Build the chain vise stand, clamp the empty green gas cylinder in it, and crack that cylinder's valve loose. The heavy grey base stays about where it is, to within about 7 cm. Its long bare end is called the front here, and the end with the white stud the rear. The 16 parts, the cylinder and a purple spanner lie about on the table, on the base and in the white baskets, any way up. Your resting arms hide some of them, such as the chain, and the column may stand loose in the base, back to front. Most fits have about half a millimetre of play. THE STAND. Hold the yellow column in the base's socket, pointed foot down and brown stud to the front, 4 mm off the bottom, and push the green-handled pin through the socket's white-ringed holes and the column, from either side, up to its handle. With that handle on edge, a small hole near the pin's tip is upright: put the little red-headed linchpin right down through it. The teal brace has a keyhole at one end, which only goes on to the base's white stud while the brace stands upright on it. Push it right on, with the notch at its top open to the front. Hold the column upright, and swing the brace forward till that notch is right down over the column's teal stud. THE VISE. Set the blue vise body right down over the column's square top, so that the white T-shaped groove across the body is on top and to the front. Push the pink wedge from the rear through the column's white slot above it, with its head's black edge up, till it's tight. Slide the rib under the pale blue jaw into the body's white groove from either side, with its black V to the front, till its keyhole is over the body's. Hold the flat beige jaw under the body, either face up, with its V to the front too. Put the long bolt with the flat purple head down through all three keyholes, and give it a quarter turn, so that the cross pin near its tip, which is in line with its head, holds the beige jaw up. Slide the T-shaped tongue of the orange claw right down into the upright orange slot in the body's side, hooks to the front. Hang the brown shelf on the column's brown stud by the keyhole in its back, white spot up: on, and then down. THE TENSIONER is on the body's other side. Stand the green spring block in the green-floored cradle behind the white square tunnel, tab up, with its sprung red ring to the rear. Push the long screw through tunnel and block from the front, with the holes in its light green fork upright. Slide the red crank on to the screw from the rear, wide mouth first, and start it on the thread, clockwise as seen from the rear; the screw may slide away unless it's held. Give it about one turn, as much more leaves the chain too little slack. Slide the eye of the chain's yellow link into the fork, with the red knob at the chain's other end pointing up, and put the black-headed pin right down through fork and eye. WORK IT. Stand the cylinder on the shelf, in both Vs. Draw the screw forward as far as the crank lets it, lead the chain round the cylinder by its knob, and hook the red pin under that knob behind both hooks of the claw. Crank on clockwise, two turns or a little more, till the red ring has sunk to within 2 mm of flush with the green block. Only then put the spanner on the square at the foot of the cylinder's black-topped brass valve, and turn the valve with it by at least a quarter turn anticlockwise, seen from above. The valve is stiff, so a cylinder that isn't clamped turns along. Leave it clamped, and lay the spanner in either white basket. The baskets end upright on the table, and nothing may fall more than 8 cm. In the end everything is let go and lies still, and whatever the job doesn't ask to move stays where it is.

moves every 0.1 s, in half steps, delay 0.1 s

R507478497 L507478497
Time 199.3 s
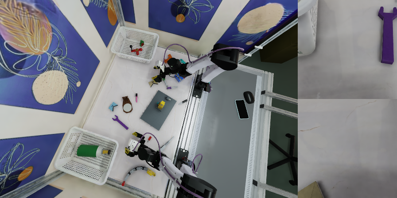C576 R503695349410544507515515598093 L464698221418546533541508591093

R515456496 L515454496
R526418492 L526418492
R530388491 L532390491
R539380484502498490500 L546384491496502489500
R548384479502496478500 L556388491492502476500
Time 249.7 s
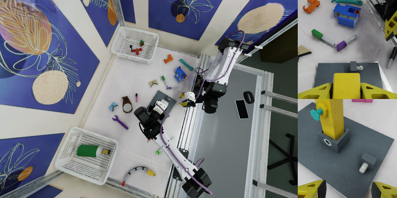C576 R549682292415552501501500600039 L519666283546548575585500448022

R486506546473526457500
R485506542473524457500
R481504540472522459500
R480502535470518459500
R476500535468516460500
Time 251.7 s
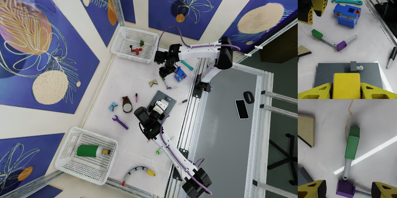C576 R528692343496600492583508555039 L519666283546548575585500448022

R497510504477510478500
R495510505479510480500
R493512505481510483500
R496510501482508485500
R496508499482508485500
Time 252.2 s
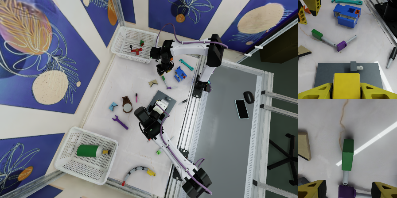C576 R526694347505599485587503549039 L519666283546548575585500448022

R498508500482508485500
R498510500482508485500
R500510498484508487500
R501508494485506490500
R502506488485504491500
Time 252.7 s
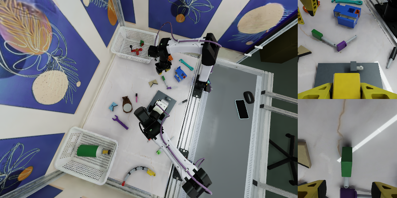C576 R525695349509598481589501545039 L519666283546548575585500448022

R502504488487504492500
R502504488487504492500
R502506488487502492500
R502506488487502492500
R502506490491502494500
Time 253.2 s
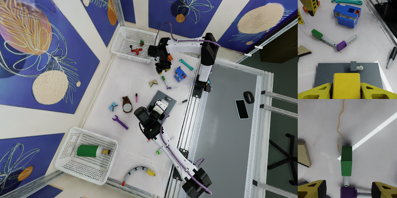C576 R525695349510597479590500545039 L519667283546548575585500448022

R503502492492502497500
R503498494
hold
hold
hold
